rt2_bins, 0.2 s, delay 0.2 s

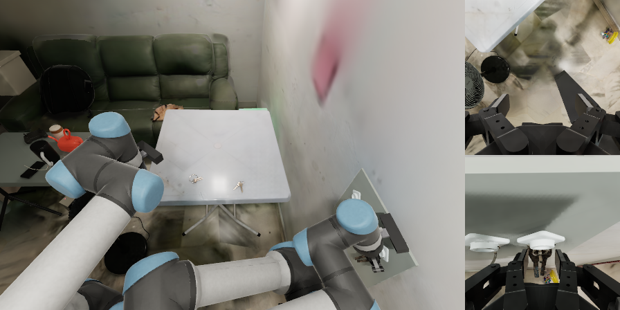R 149 -445 294, -2 -53 -85, -100 5 0, 36. L 335 254 373, 1 1 -100, -64 -77 -1, 85. Camera -65 -12 975, 68 -3 -73, -4 -100 1

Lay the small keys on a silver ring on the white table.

0 136 145 148 112 129 108 45 128 128 128 128 128 128 0
